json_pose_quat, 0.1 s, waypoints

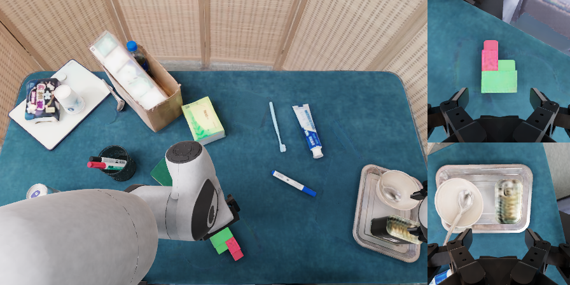R 255 -489 176, 1 0 -100, -96 28 -1, 74. L 207 -20 66, -35 -22 -91, -54 84 1, 85. Camera 152 -12 847, 36 2 -93, 5 -100 0
{"right": {"position": [0.255, -0.489, 0.176], "rotation": [0.001, -0.598, 0.801, -0.003], "gripper": 0.074}, "left": {"position": [0.207, -0.020, 0.066], "rotation": [0.201, 0.278, -0.938, 0.056], "gripper": 0.085}}

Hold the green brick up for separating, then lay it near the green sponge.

{"right": {"position": [0.255, -0.490, 0.176], "rotation": [0.000, -0.600, 0.800, -0.001], "gripper": 0.075}, "left": {"position": [0.205, -0.021, 0.062], "rotation": [0.199, 0.282, -0.937, 0.057]}}
